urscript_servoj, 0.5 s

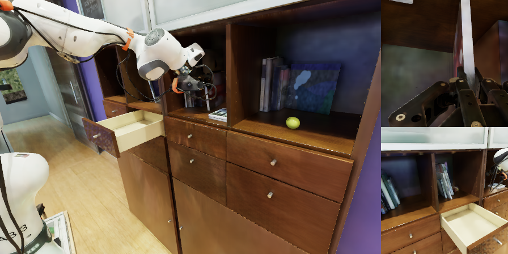R joints 62 10 -61 -110 54 163 -59, 751 31 112, 79 18 -58, -29 95 -9, 14. Camera 177 -605 252, 55 75 -36, 79 -61 -7
servoj([1.0818, 0.1723, -1.0612, -1.9131, 0.9510, 2.8480, -1.0263])
rq_move(216)

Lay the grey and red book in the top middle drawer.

servoj([1.2206, -0.0446, -1.1551, -2.0613, 0.4896, 2.9602, -0.6538])
rq_move(255)
